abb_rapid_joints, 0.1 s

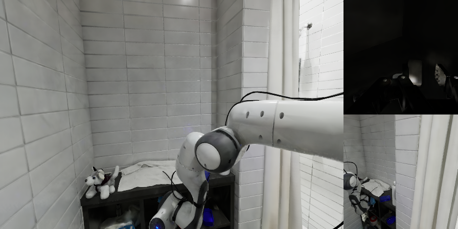R joints 9 87 -1 -69 -98 132 -29, 677 -55 52, 48 -70 -53, -82 -57 1, 43. Camera 89 417 721, 79 -60 -10, -61 -79 -3
MoveAbsJ [8.9,87.4,-1.1,-69.2,-98.2,131.7,-28.7], vmax, fine, tool0;
g_MoveTo 43.1;

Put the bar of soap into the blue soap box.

MoveAbsJ [7.4,91.8,0.3,-61.9,-95.7,130.9,-32.0], vmax, fine, tool0;
g_MoveTo 43.5;
